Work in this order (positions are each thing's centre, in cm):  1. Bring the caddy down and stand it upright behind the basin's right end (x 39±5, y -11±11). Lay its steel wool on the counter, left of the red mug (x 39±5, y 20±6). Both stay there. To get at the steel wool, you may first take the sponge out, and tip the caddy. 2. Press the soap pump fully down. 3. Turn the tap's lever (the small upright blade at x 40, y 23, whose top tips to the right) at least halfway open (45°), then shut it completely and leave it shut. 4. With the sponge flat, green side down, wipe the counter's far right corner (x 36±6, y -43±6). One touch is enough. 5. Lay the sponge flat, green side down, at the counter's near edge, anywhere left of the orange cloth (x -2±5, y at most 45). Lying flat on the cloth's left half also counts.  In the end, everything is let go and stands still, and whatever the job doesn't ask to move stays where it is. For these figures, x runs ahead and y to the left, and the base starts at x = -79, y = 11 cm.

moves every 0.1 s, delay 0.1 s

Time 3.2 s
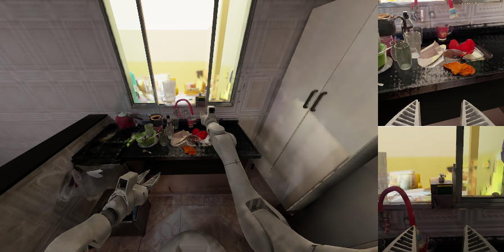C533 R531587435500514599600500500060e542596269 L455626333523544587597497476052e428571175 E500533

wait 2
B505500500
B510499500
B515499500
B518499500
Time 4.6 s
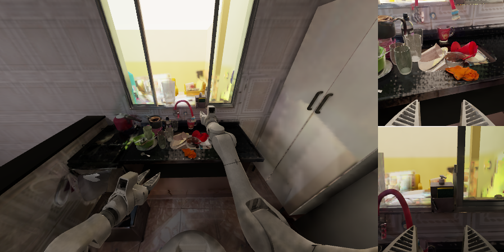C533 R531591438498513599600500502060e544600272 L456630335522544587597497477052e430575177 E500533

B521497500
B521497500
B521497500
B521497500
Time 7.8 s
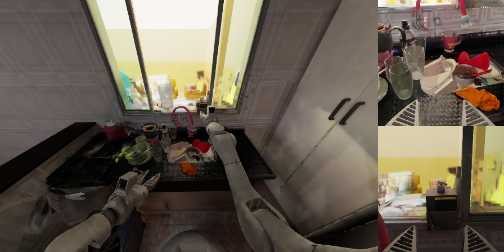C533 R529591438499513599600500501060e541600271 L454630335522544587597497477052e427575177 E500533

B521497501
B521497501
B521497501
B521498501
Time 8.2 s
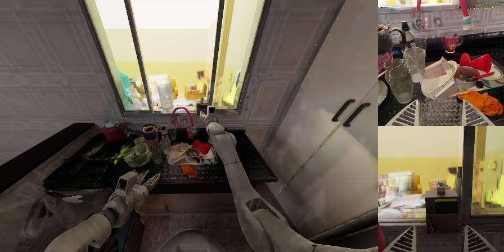C534 R531592438500513599600500500060e541601272 L455631336523544587597497476052e427576179 E500533

B521498501
B521498500
B521498500
B521498501
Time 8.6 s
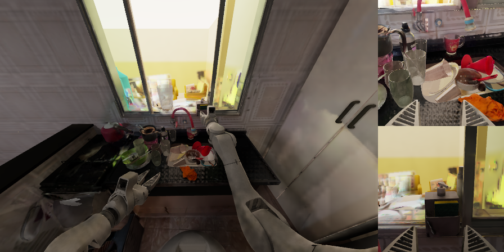C533 R528592439500513599600500500060e538602273 L451632337523544587597497476052e423577179 E500533

B521497501
B521497501
B521497501
B521497501
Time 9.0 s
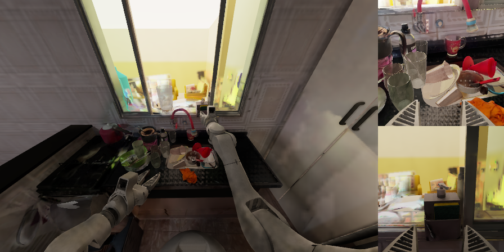C533 R536590437500513599600500500060e546600271 L459630335523544587597497476052e431575178 E500533

B521498501
B521498500
B521498500
B521498501
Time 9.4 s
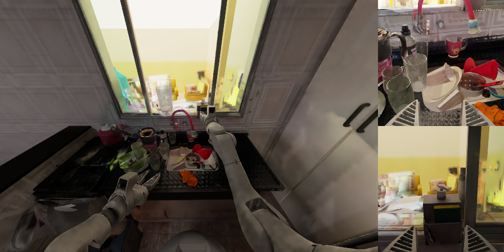C533 R532590440500513599600500500060e543599273 L456629337523544587597497476052e428574179 E500533

B521497501
B521497501
B521497501
B521497501
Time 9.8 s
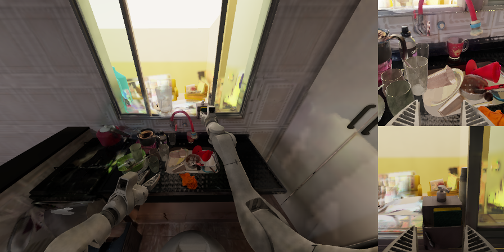C533 R531591436500513599600500500060e542601269 L455631334523544587597497476052e427576176 E500533

B521498500
B521498500
B521498501
B521498501
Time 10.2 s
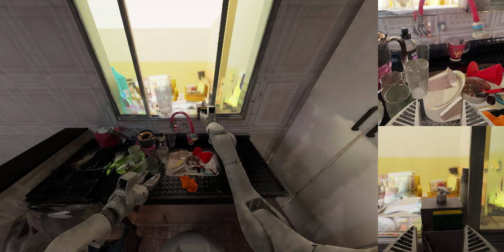C534 R533597436500513599600500500060e544607270 L457637334523544587597497476052e429582176 E500533

B521497501
B521497501
B520497501
B520498500
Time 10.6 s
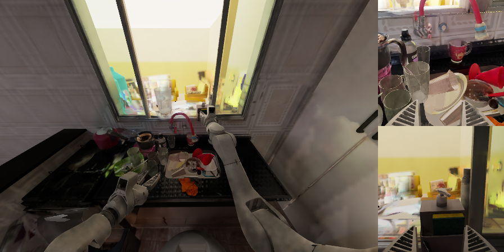C533 R529589438497513599600500503060e544599271 L456629333521544588598497479052e432574175 E500533

B521498501
B521498501
B521498501
B521497500
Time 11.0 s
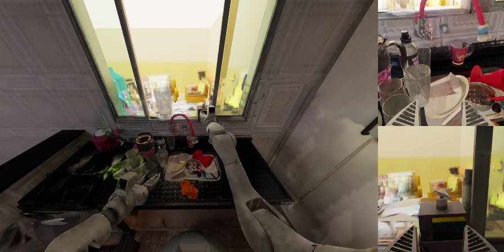C533 R533589437499513599600500501060e545599270 L457629334522544587597497476052e431574176 E500533

B521497500
B521497501
B521497501
B521498501
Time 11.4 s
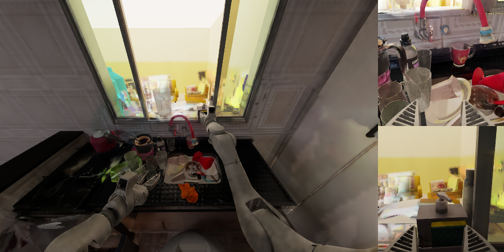C534 R532592438500513599600500500060e541601272 L455631336523544587597497475052e426576179 E500533

B521498501
B521498501
B521498501
B516498500
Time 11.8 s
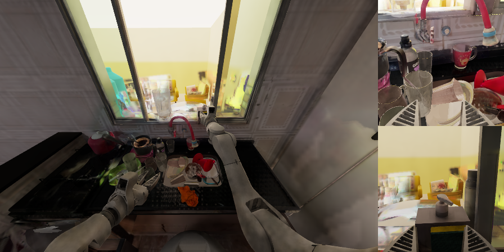C533 R531590438499513599600500501060e543599271 L456629335522544587597497477052e429574177 E500533

B511498500
B506498500
hold
hold
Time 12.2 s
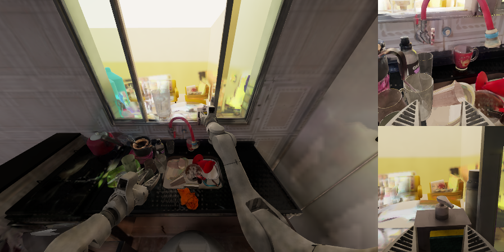C534 R531592435500513599600500500060e541601269 L454631333523544587597497476052e426576175 E500533

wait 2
R499501504e501499503
R497502514501499500500e501496509
R495503525503499500500e501492517
R496503534504499500500e501488524
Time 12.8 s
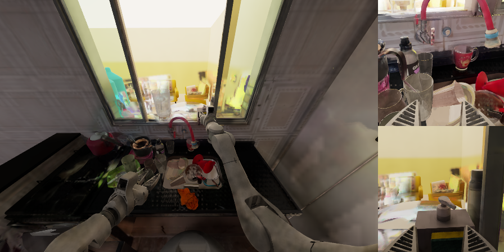C534 R530593440499512599600500501060e541599272 L454631333523544587597497476052e426576175 E500533

R499502539504500500500e502485529
R501500539504500500500e502482531
R505499536505500500500e502481530
R507498530504501500500e502482526
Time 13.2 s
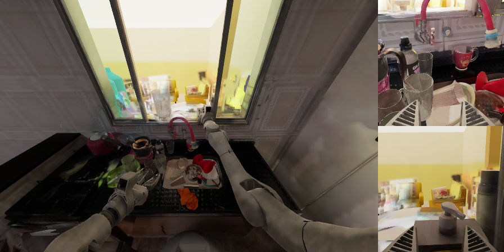C534 R529594455499506600600500501060e542593282 L454631333523544587597497476052e426576175 E500533

R507497523503501500500e501485521
R505496514e501490513
R502498506e500496506
R502500502
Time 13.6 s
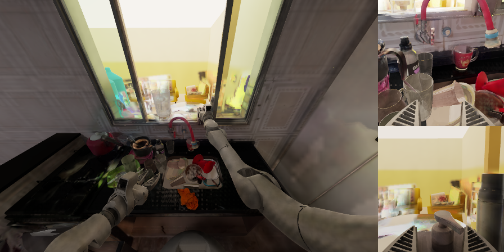C534 R531594461500503600600500500060e542589288 L454631333523544587597497476052e426576175 E500533

hold
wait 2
R501500501500500500491
R500500500500500500491
R500500500501500500483
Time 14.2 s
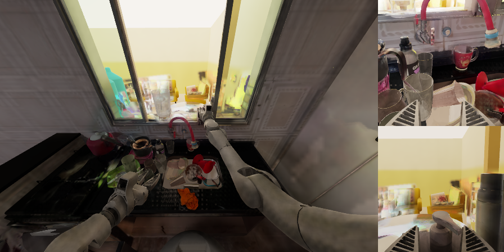C534 R532594461500503600600500500051e542589289 L454631333523544587597497476052e426576175 E500533

R500500500500500500483
R500501500500500500483
R500502500500500500483
R500502500500500500483
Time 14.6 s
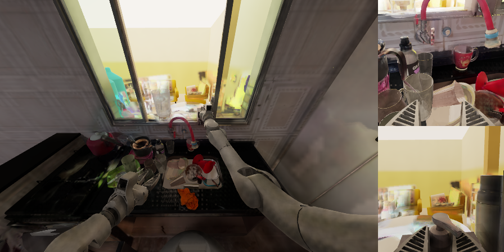C534 R532593461500502600600500500028e542589289 L454631333523544587597497476052e426576175 E500533

R500502500500500500491
R500501500500500500491
R497495500500500500491
R495488500
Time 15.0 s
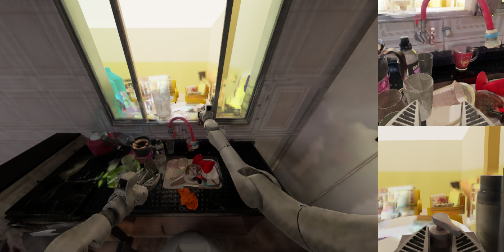C534 R531593461500503600600500500028e542589289 L454631333523544587597497476052e426576175 E500533

R494480498
R494473496
R495467482
R497463469
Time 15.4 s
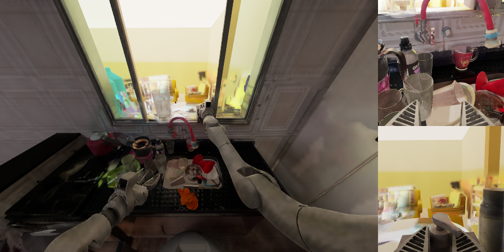C534 R529584458500503600600500500028e542590287 L454631333523544587597497476052e426576175 E500533

R499463463e508518480
R500465463e508515483
R501465463
R500464462
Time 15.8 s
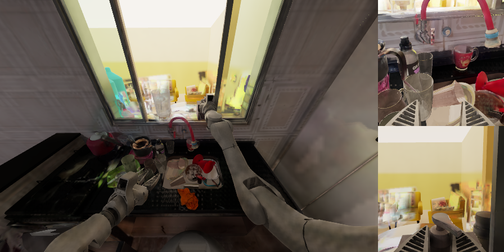C534 R530568443500503600600500500028e543595280 L454631332523544587597497476052e426576175 E500533

R498463462
R498463463
R498477478
R499492492
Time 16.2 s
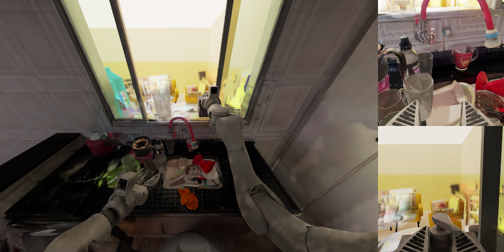C534 R530556431500503600600500500028e543597277 L454631332523544587597497476052e426576175 E500533

R499499498
R499498499
R499497499
R499498499
